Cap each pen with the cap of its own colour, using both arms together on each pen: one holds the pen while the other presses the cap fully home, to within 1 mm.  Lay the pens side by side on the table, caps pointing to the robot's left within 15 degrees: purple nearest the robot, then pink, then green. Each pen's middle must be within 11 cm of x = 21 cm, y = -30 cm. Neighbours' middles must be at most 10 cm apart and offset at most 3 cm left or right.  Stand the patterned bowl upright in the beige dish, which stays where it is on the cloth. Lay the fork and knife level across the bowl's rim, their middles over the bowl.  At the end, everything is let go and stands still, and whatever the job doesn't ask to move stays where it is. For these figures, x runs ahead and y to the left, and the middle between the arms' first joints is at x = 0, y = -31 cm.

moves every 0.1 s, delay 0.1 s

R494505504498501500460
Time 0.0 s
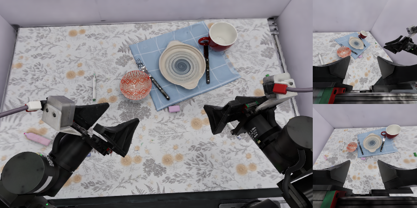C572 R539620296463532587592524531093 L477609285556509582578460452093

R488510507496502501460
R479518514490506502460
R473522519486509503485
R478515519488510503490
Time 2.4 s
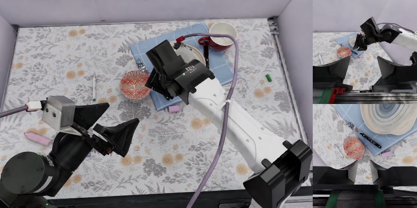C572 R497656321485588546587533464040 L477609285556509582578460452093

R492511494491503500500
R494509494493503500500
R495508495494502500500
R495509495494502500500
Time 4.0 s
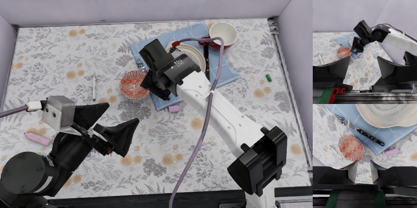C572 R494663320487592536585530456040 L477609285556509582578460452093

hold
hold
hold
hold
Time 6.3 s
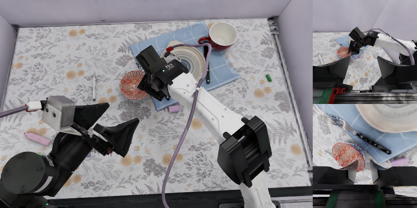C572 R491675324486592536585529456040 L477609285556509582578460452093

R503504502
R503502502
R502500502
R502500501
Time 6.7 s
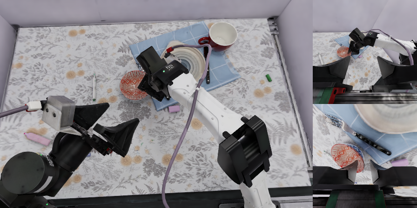C572 R491676324486592536585530456040 L477609285556509582578460452093

hold
hold
hold
R500500500500500500460
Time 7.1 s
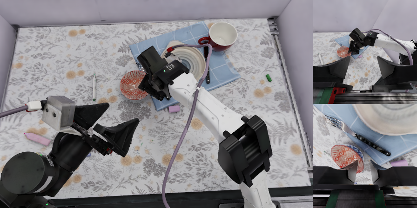C572 R492676324486592536585529456040 L477609285556509582578460452093

R500500500500500500460
R500500500500500500474
hold
hold
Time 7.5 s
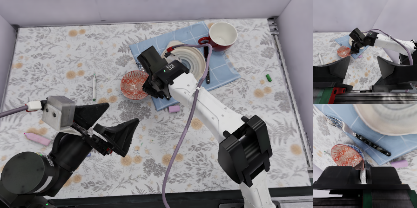C572 R491676324486592536585530456005 L477609285556509582578460452093

hold
R501494499
R501489499
R501478499
R501467499
R509449505
R516435512
R529442517503501502496
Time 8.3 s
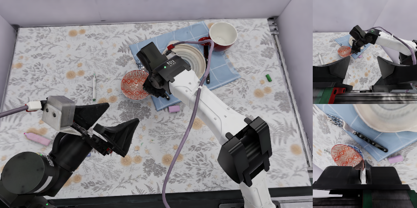C572 R493668324488593534586528456005 L477609285556509582578460452093

R539456517
R542471512
R541474511
R536471514503497503496
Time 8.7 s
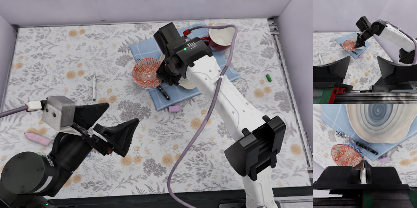C572 R508663330492594532585524452005 L477609285556509582578460452093

R533470517505496504496
R534470519506497505496
R535471520506497505496
R534472520507497505496
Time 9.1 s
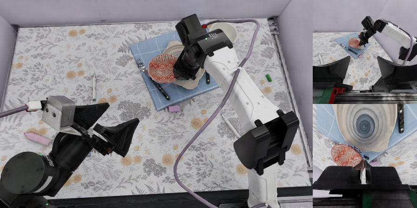C572 R521663335492595530585523452005 L477609285556509582578460452093

R532477522507497504496
R531484523507496504496
R527488525507496504496
R519501525506496504496
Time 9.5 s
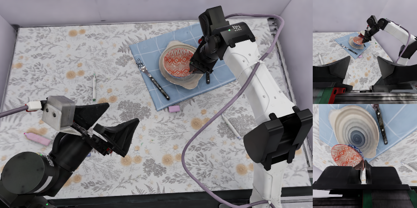C572 R533662340491595531585524452005 L477609285556509582578460452093

R510510525506497504496
R502513523506497504496
R497510521506497504496
R496506518506498504496
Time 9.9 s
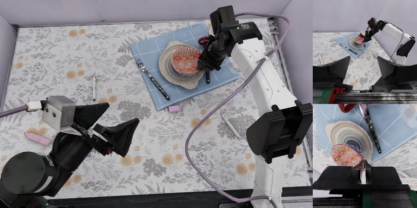C572 R538668345490595531585524453005 L477609285556509582578460452093

R495505516505498504496
R495502514505499504496
R495501513505499504496
R494500512505499503496
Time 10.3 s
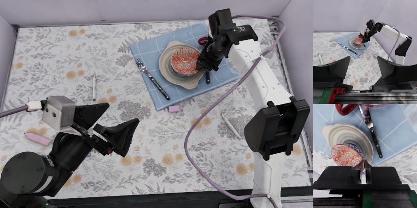C572 R538672347490594531585524454005 L477609285556509582578460452093

R494500512505499503496
R494501512505499503496
R494503510504500503496
R495502508503500503496
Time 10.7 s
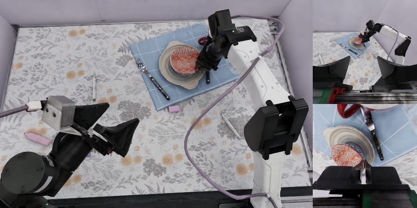C572 R538673348489594533585526455005 L477609285556509582578460452093

R496502506502500502496
R496501505
R496501504
R496501504
R497501504
R497501504
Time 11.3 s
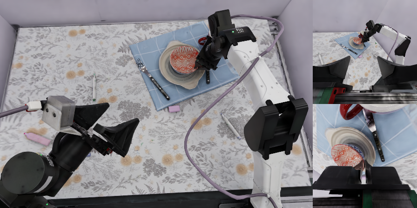C572 R537674349488593535585528456005 L477609285556509582578460452093

R497501503
R498500502
R498500501
hold
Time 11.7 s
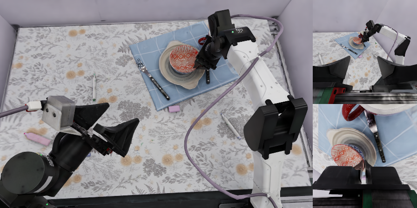C572 R537674350487593535585529456005 L477609285556509582578460452093

hold
hold
hold
hold
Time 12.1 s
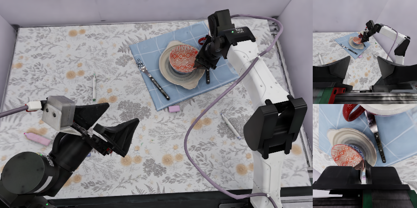C572 R537674350487593536585529456005 L477609285556509582578460452093

hold
R501500499500500500532 L500500500500500500460
R501500499500500500532 L500500500500500500460
R501500499500500500528 L500500500500500500460
L500500500500500500481
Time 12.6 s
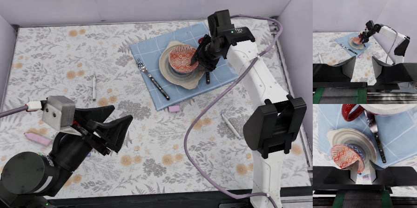C572 R537674350487593535585529456035 L477609285556509582578460452053

R500498499 L500500500500500500486
R500498499 L500500500500500500495
R500498499
R500497499
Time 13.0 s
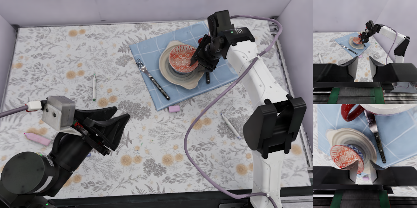C572 R537675350487593535585529456036 L477609285556509582578460452037

R500496500
R501490499 L497504499498498499500
R501485497 L494508498496497499500
R502476493 L488516496491491497500
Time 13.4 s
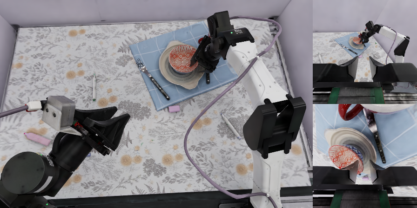C572 R537675350487593534585529455036 L477609285556510582578460452037

R503468490 L482523495485486495500
R504460487500497499500 L478527494481482494500
R505456485500494498500 L478530493479480493500
R510458477498487496500 L478533492478479493500
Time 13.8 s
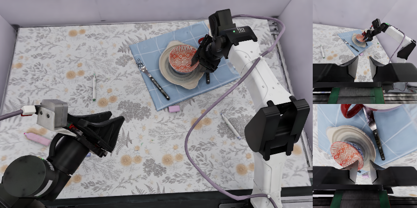C572 R537670348487593534585528456036 L472614284545518587581450468037

R514461469496479494500 L477535492477479493500
R519470458495475493500 L476534492478479493500
R523476453495473492500 L476533492478479493500
R520482460496478494500 L482525493483483494500
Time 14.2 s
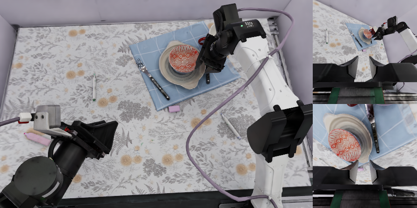C572 R541664340487595527593521471036 L467623282531533589581441494037

R520489460496477494500 L482523492484484494500
R520497462496476494500 L482521492484483494500
R517502465495479495500 L485517494487486495500
R518501466497478495500 L483517494486484495500
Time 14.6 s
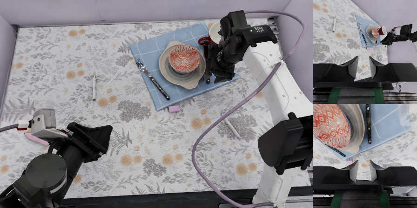C572 R547665327488598517598514489036 L462630279521546587577437515037

R519499467498477495500 L482517495485483495500
R517498470499480495500 L484513496487485495500
R518498470499479495500 L483512495486484495500
R520500471499477494500 L481513495486483494500
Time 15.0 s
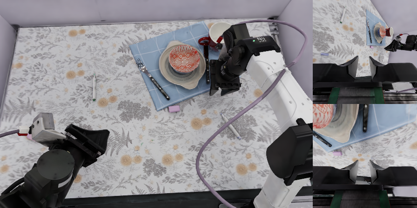C572 R551667318489599511599510504036 L460636277514556582572437530037

R518501474499480495500 L483509496488485495500
R520503471498479494500 L482512495487484495500
R523503470498477493500 L483514494485484494500
R521502473498480493500 L486510494488486495500
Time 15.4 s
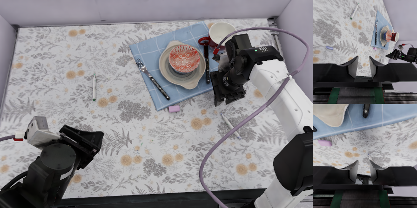C572 R556670308491599505597507524036 L454641276504566575562440550037

R522502471498479493500 L486513493486485494500
R524504470498478493500 L487514491485485494500
R521504472498481493500 L488511493487487494500
R520502476498483494500 L486514492485485494500
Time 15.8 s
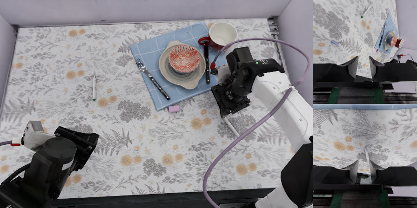C572 R561673300495600501592504539036 L451645274498574567553444564037

R518500481499485494500 L485516490484485493500
R514499487499489496500 L483520489481482492500
R511497492500492496500 L482522488479481492500
R508495498501495497500 L483523487478481492500
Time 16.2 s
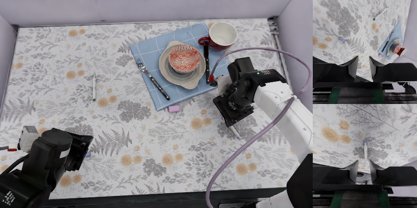C572 R565674294498600499587502550036 L445651273493583555538451579037

R507495497500497498500 L484523486478481492500
R506495497 L485522486479481491500
R506495497 L485522485479481491500
R505496497 L486524485478481491500
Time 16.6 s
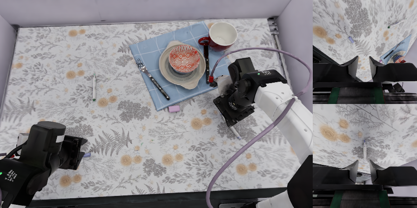C572 R566674294499600500585500552036 L439659271492594534515467593037

R503496498 L487525484478483492500
R502498498 L492519484482487494500
R501499497 L494516484484489495500
R500500497 L495514484486490495500
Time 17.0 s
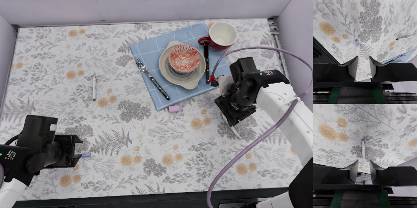C572 R566673295500600501585499553036 L435665270494598520500480598037

R500500498 L494516485485490496500
L494515485486491496500
L497513484488493497500
L499511485489494497500
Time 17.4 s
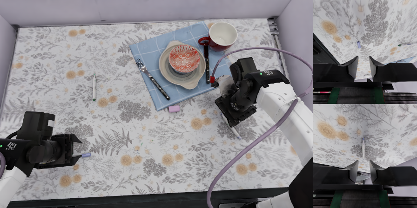C572 R567673294500600500585500553036 L434668269497599511490489599037

L499512485490495498500
L499514485489495498500
L499514485489495498500
L500510487491496498500
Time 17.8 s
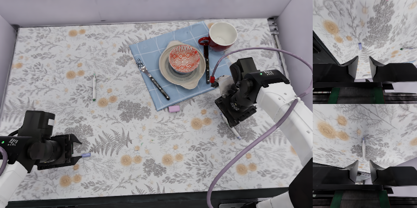C572 R567673294500600500585500553036 L433670268498600507487493599037

L500507488493496499500
L500505489494497499500
L500504489494498500500
L500504489495498500500
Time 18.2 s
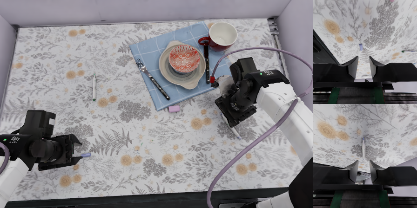C572 R567673294500600500585500553036 L433672268499600505485495599037

L500504489495498500500
L500504489495499500500
L500503491495499500500
L500501493496500500500
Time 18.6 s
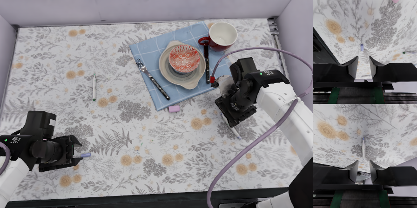C572 R567673294500600500585500553036 L433672267499600502484498599037

L500501495
L500499497
L500499500
hold
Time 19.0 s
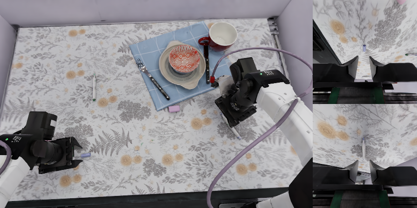C572 R567673294500600500585500553036 L433673265499600499484501599037

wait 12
R500506500 L500505502
R500512498500499500500 L500512503
R501520498 L500519503
R501526495 L501525501
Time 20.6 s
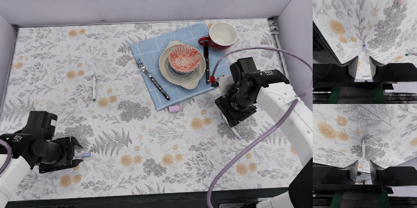C572 R567674294500600501585499553036 L433674266499600500484500599037

R501528494 L500526499
R501525495499498499500 L500522500
R501520496 L500516501
R500517497 L500514500
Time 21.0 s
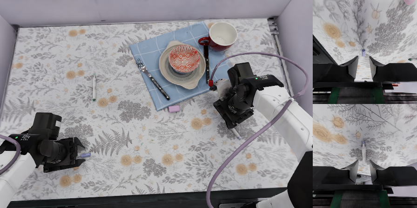C572 R567680293500600501585499553036 L433680266499600499484501599037

R500516496 L500514498
R501517495 L500515497
R501518494497498499500 L500516496
R501518494497498499500 L500515497
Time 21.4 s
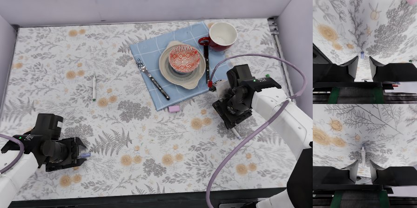C572 R567682294500600502585499553036 L434683267499600500484500599037

R501515494 L499512496
R501511494 L499509496
R501508493 L499507496
R501508493 L500506495
